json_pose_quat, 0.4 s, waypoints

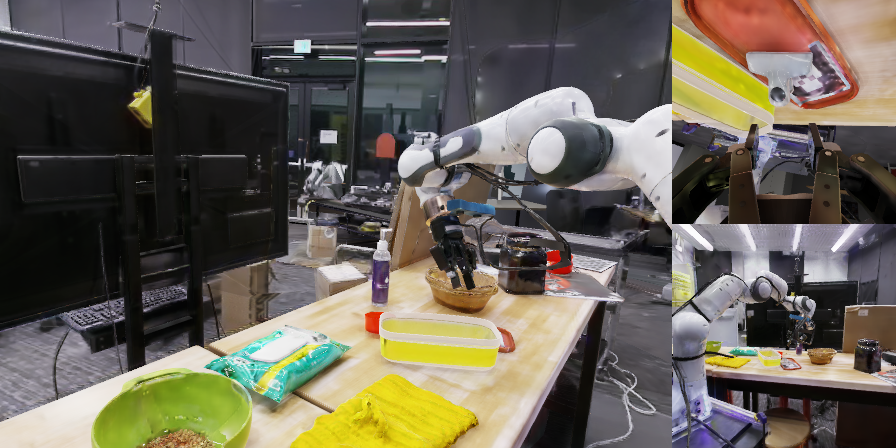R 556 -182 117, -57 17 -80, -5 -98 -18, 44. Camera -21 611 420, 80 -58 -18, -58 -81 3
{"arm": {"position": [0.556, -0.182, 0.117], "rotation": [0.092, -0.949, -0.003, 0.302], "gripper": 0.044}}

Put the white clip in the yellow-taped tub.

{"arm": {"position": [0.564, -0.176, 0.109], "rotation": [0.104, -0.949, -0.004, 0.297]}}
